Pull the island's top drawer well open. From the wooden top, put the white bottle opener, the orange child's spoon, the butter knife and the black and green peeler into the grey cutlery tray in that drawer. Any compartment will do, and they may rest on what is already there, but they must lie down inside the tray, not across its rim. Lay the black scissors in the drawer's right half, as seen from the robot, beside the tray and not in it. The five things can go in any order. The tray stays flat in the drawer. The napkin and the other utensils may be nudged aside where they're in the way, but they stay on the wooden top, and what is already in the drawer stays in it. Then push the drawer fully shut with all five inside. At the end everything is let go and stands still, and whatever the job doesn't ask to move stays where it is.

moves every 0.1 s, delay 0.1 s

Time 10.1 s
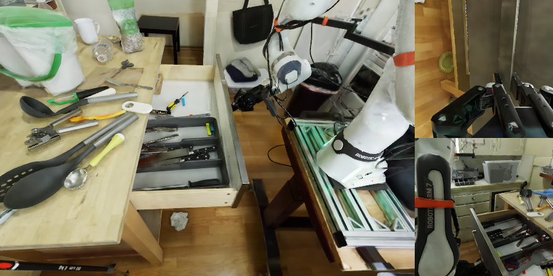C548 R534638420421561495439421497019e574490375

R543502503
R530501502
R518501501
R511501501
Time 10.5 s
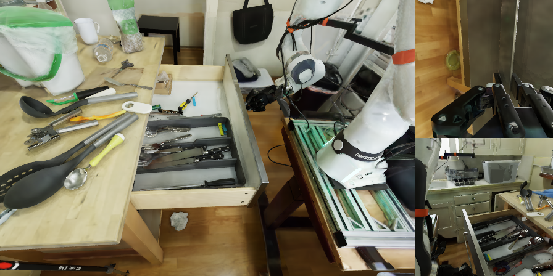C548 R544638420421561496439421497019e577490378

R508501500501500499514
R508501500501500499513
R508501500501500499513
R508501500501500499512
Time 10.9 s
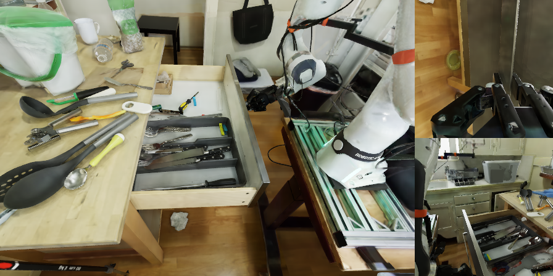C548 R545639421421562496438421497031e577490378

R505499500
R502498498
R501498497
R500498497
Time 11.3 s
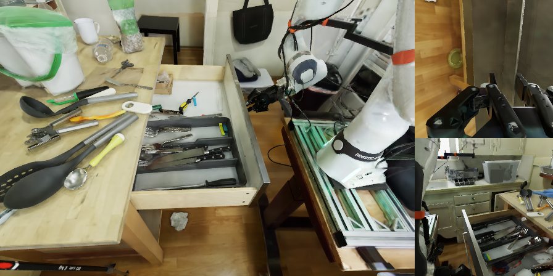C548 R546639421422562497438422497032e577490378

R500498496
R500498496
R499498496
R499498496
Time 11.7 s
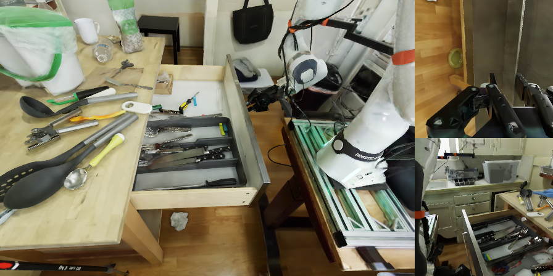C548 R546639421422562497438422496032e577490378

R499498497
R500498498
R500498499
R500498499
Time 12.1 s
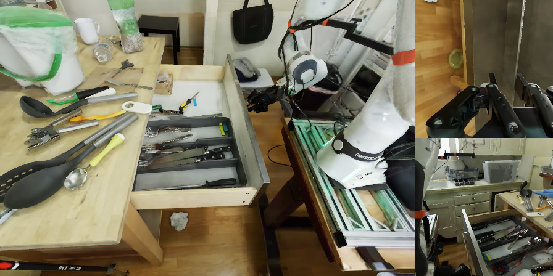C548 R546639420422562496438422496032e576490378

R500498499
R499498500
R499498501
R499498501
R499498501
R499498501
hold
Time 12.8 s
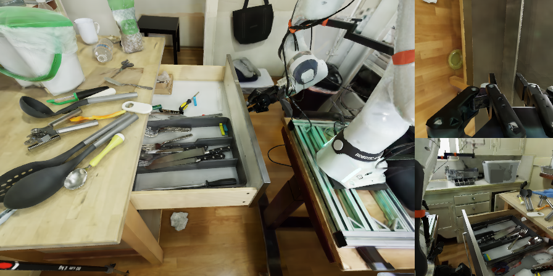C548 R546639420422562496438421496032e577490377

hold
hold
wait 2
R505496501
R509492501
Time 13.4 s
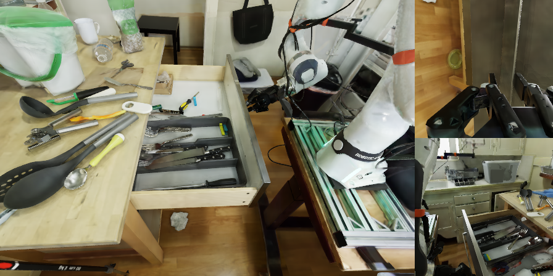C548 R546638420422562496438422496032e578489377

R517483502
R522475502
R520464502501498499500
R517455502502497498500
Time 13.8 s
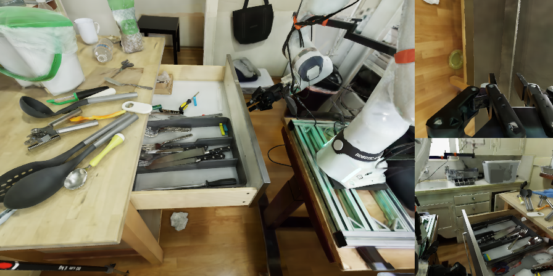C548 R552634420422562494438422494032e584485375

R508439501505492494500
R500425499507489492500
R482418494510485490531
R467415490511484491531
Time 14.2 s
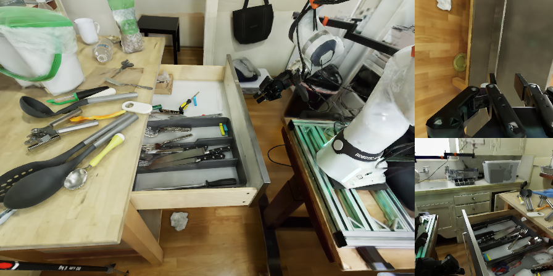C548 R555617420432572485431431479039e606474364

R444426482513483492528
R430442476514483492519
R422464469513483490510
R420483465512483487500
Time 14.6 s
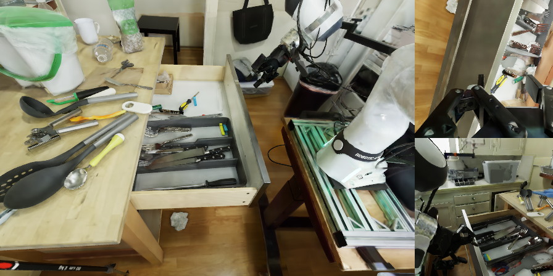C548 R536598412440578482433439457063e623469354

R419494467512483485500
R417498471512483484500
R415500474512483484500
R413502476512483484500
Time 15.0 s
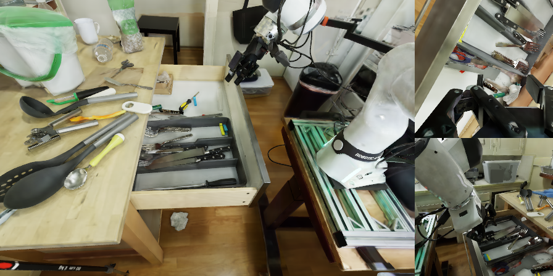C548 R514593401454587481438454437063e616469352

R411503476512483484500
R409504474511483484500
R408505471510483483500
R407505469509483483500
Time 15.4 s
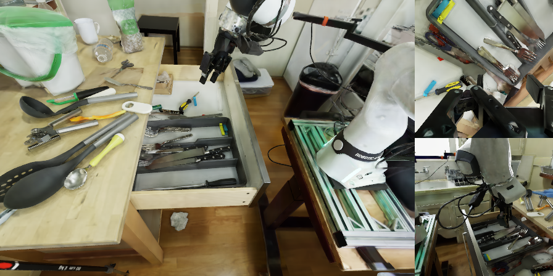C548 R493590394467593486445469422063e602471351

R406506468509483483500
R406506467509482483500
R406507466509482483500
R405508465510482483500
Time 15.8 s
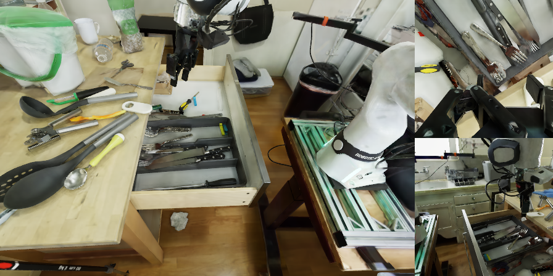C548 R467585384484598492461486409063e582478349

R412510467509484484500
R420513469508486486500
R437516475506490488500
R452517479504493491500
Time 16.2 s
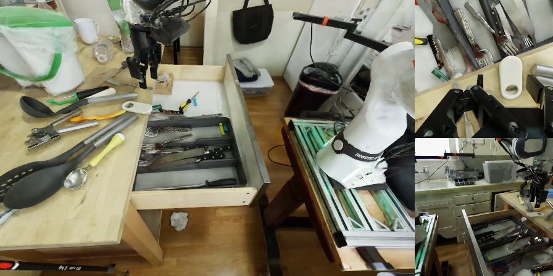C548 R448583378495600499473498404063e566489347

R469518484502496493500
R480517486500498495500
R488516486499499496500
R493515486499500496500
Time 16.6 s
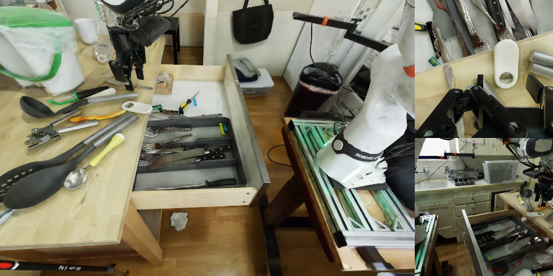C548 R443584377496600501476500403063e559494347

R495515486499500496500
R496516485499500496500
R495515486499500497500
R495512489
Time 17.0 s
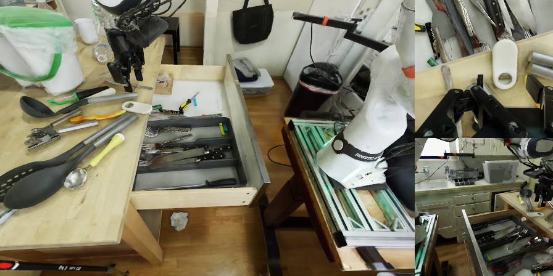C548 R442587375499600501476500403063e557497347

R497506494
R499500498
R501496500
R502495500
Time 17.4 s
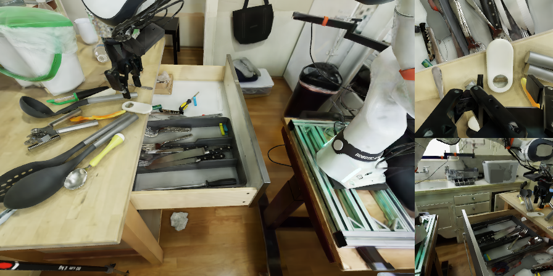C548 R441588374500600501476501403063e556499347

R502497500
R503498501
R503499501
R503499501
R503499500
R503499500
R503499500
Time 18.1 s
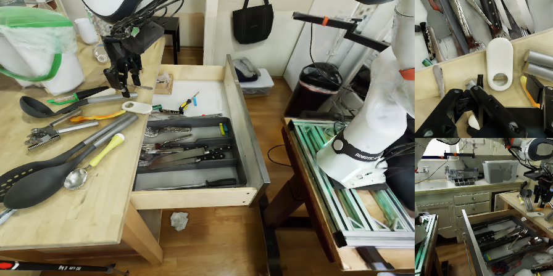C548 R441588374500600501476500403063e556498347

R503500499
R503501499
R502501499
hold
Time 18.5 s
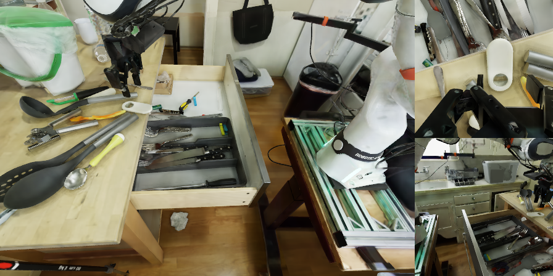C548 R441588374500600500476500403063e556498347

hold
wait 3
R498506500
R497511500500498500500
R493524501500495501500
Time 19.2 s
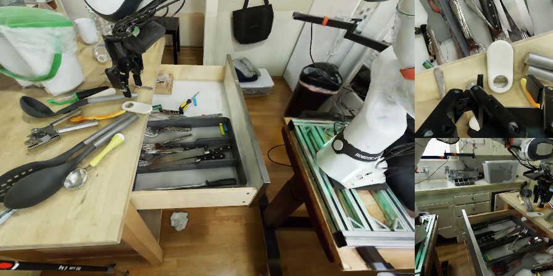C548 R442589374501600500476500403063e556498347

R489536502500492501500
R487542502500493502500
R486543502500494502500
R487537502499496502500
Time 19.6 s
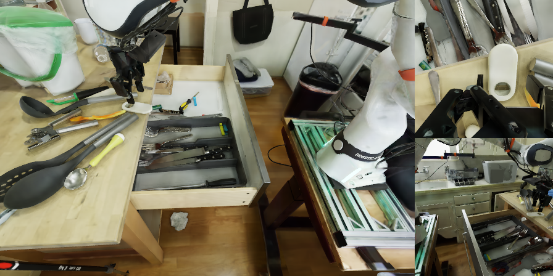C548 R442597374502600501481501402063e554500347

R488529501499498502500
R489520501499498503500
R489515501499499503500
R489510501498499503500
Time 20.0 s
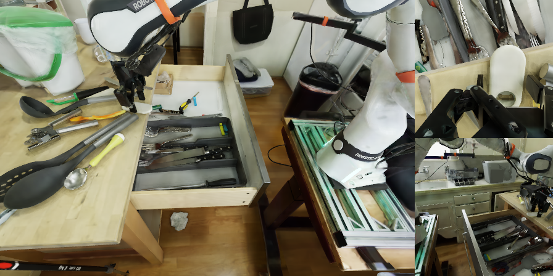C548 R442603374502600501482502402063e552503347

R490507501498499503500
R490506501498499503500
R490506500498499503500
R490506500498499502460
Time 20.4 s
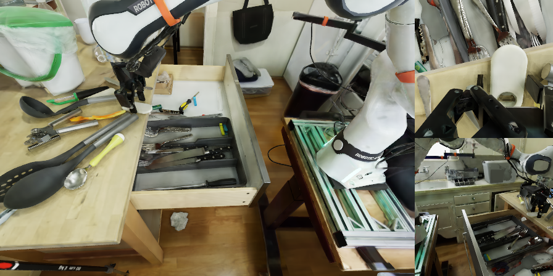C548 R441604374502600501483502402061e552503347

R490506500498499502460
R491506501499499502460
R492504501499500502460
R494504501500500501460
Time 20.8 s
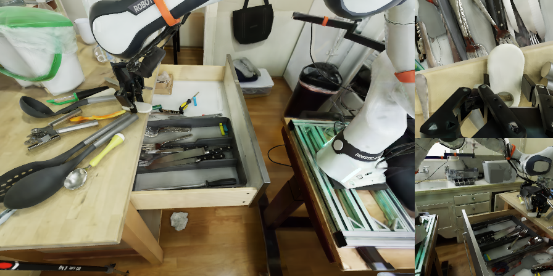C548 R440604374500600500483500401048e552503348

R495504500500500501460
R495504500500500500460
R496504500
R496504500
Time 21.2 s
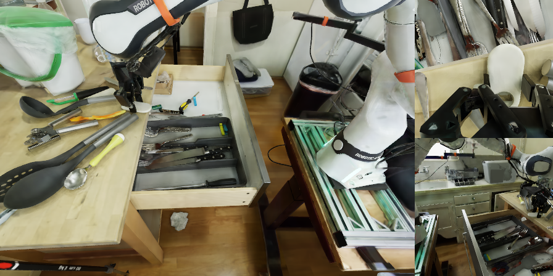C548 R440604374500600500483500401048e552504348

R497504500
R498504500
R500504500
R501504500
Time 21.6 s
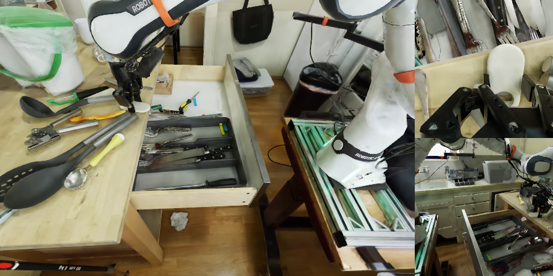C548 R439604375499600500483500401048e551504348

R502504499
R502504499
R503504499
R503504499
R503504499
R503504499
R503504499
R503504499
R503504499
R503504499
R503504499
R504499499
R504494499
R506480499
R507466499
R509452498
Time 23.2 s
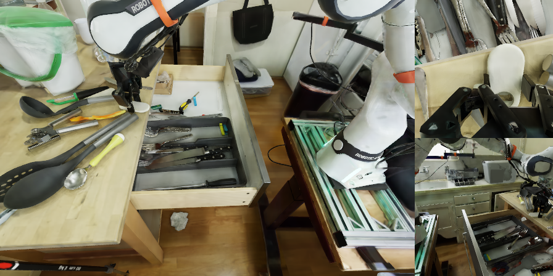C548 R438603375499600500483500401048e552504348

R513441498
R516444498
R517452499
R517467501
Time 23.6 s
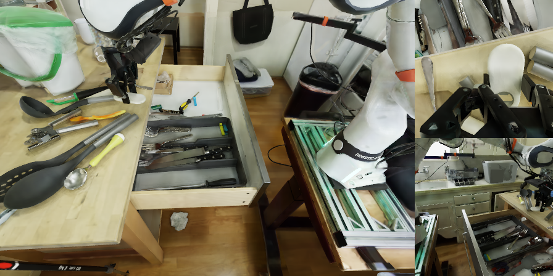C548 R437591374497600499484498401048e553501348

R516478502501500497490
R515485502502500497490
R514487502502500497490
R514487502502500497490
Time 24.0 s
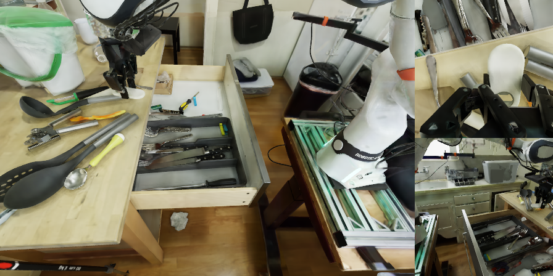C548 R438589374497600498483498401048e555500348

R514487502502500497490
R513487502502500497490
R511489502
R508493501
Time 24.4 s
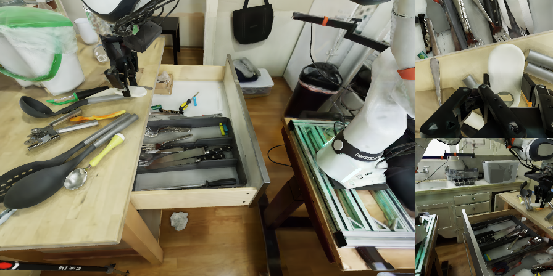C548 R440586374500600499484499401048e556499348

R505499500
R503502500
R501504499
R499503500
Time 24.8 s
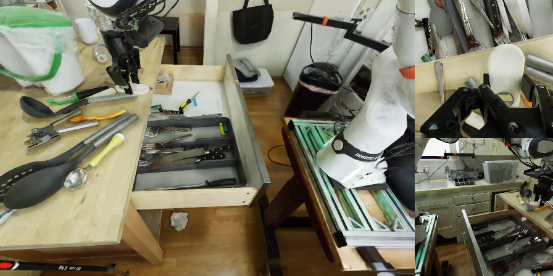C548 R442586374501600500484500401048e557498348

R497501500
R496500501
R496500501
R496500501
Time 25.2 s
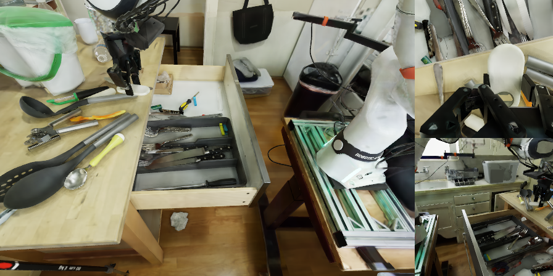C548 R442586374501600500483500401048e557497348

R496500501
R496500501
R496500501
R502500502
R509500504
R527500508500498501490
R545500511500496500490
R569499515499494500490
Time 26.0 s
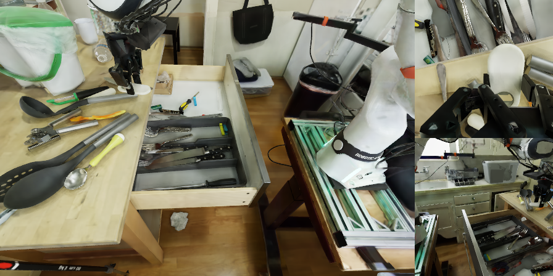C548 R445587377500600501483501401048e560494348

R586497516499492500490
R598496516498491500490
R605496515498490501490
R606499514498490501490
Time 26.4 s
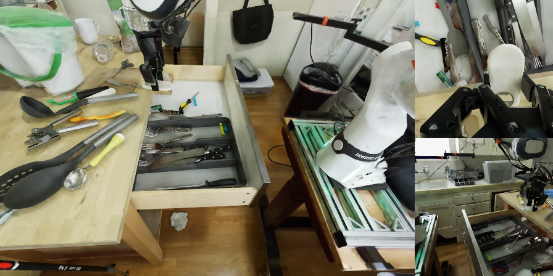C548 R466587384501600502489502401048e574483348

R605502513498490502490
R594518511498489502490
R583532509498489502490
R560555504499489502490
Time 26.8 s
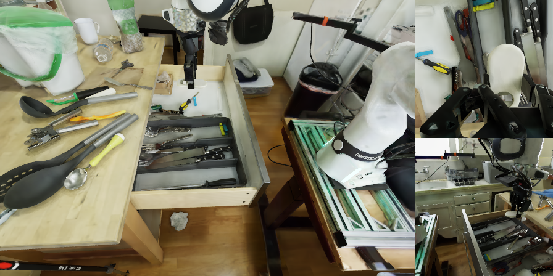C548 R493590390502600501497501400048e590474350

R541571502499489502490
R522583500500489501490
R509589500499490501490
R500587501499493501490
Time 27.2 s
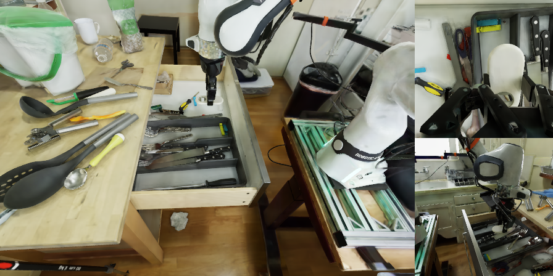C548 R504611389501600501507501400048e589475351

R495584502499495501490
R494576503499497501490
R493569503
R491554504
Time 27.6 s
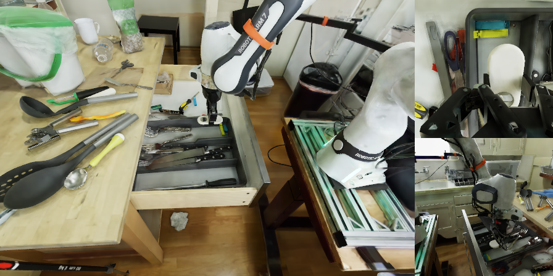C548 R506635389501600501511501401048e574483352

R489543504
R489532504
R489525503
R490517502
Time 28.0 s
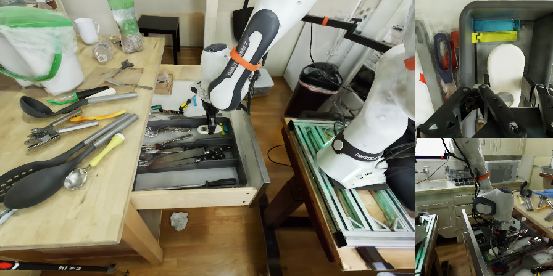C548 R506646390501600502511502401048e566489354

R491510502
R491506501498500502514
R492503501498500502511
R493503501498500502511
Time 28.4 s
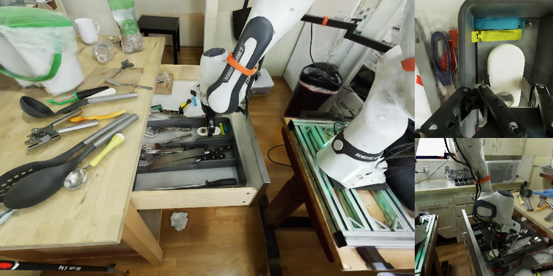C548 R505647390501600502511502401054e564491355

R493503501
R495503501
R496503501
R498503500
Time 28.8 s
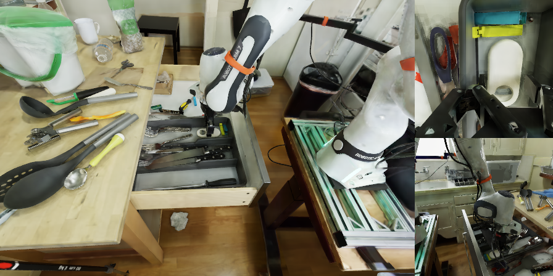C548 R503648390500600500511500401059e564491356

R499502500
hold
hold
hold
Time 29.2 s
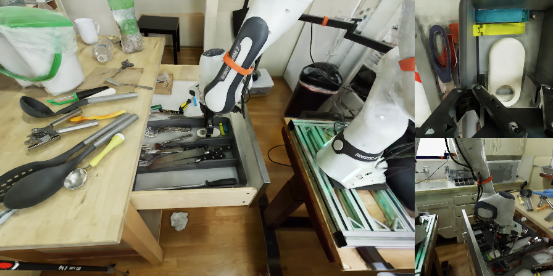C548 R503648390499600500511500401059e564491356

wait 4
R501493500
R501487500
R501471500
R502455499
R505438499500501499500
R509425496499502498500
R513414494499504498500
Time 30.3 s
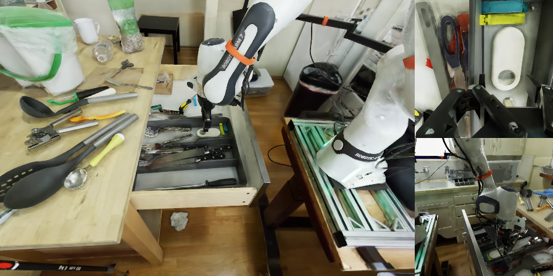C548 R499633392496600500511501401059e573484354

R516407493499506498500
R515405493500507498500
R512405494500508498500
R496414498500509498466
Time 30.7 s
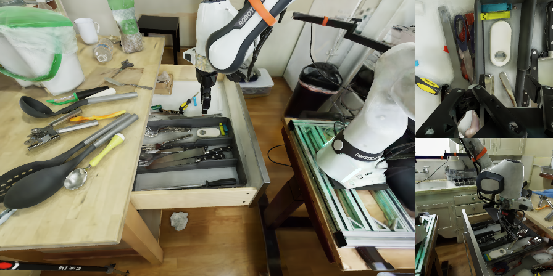C548 R498610391495600500506500400059e586476352

R480423503500509498466
R457444510500509498469
R441464515501509497479
R428484518501509496488
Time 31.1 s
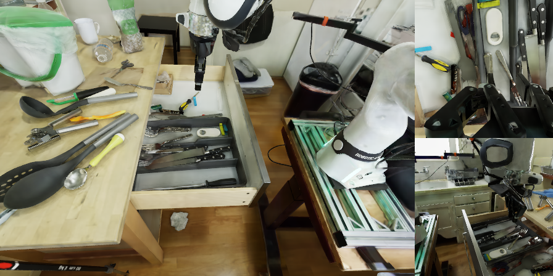C548 R488588393491600499499499400027e591474351

R419498519501509496500
R412506519500509496500
R409508519500508496500
R409507519500508496500
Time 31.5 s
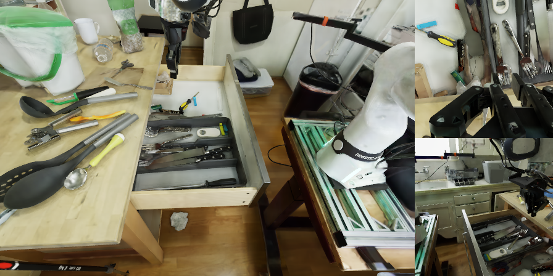C548 R465585398490600500492500400024e576482353

R409505520500508496500
R418503520500508496500
R426503518500508497500
R444503514500506497500
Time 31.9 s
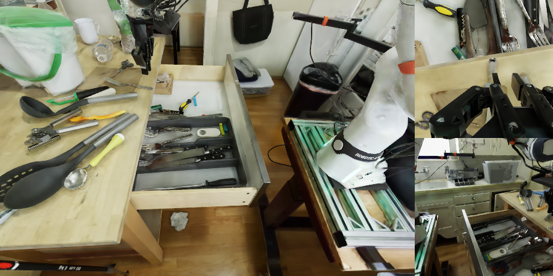C548 R439585403491600501486500401024e557500357

R459504510500505497500
R476503506500504497500
R487502503500503497500
R495501500500503497500
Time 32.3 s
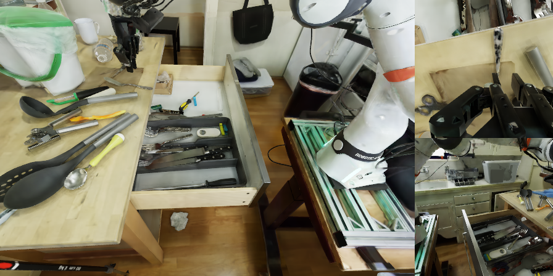C548 R431586406491600501485500401024e549512361

R499500498500503497500
R502500496499503497500
R503500496499503497500
R503501497500502497500
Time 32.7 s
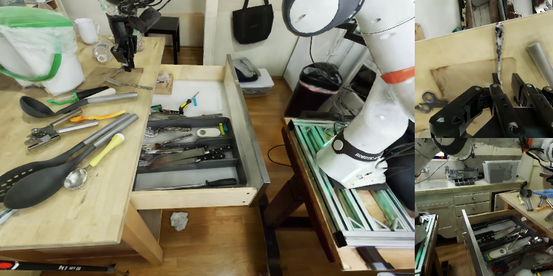C548 R430586405492600501484500401024e548515362

R502501499
hold
hold
R501500502
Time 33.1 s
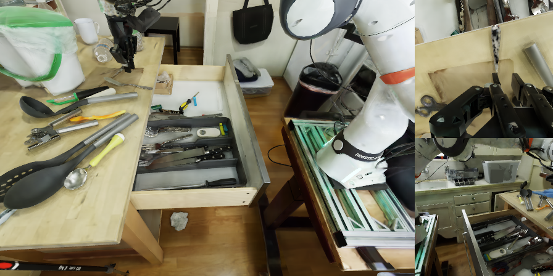C548 R430586405493600501482499402024e547516362

R501500502
R501499501
R502499501
R501505501
R500510501500498500500
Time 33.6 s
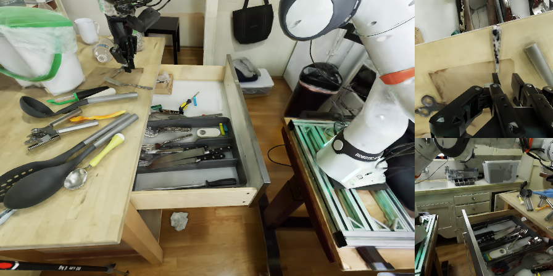C548 R430586405493600501482500402024e547517362

R498524501500496500500
R496536502500494500500
R494540502500494501500
R493539503501495502500
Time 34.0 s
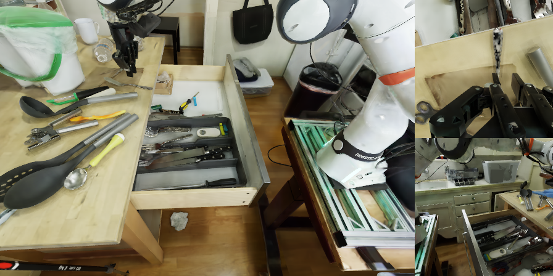C548 R431594405496600500485499401024e546519362

R493531503501496503500
R494524503501496503500
R496516502501497503500
R497510502501497503500
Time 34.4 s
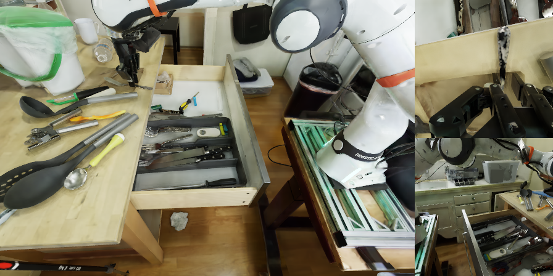C548 R430602405495600501486500401024e545523363

R497506501500498503500
R498504501500498503500
R498503501500498503500
R498503501500498503500
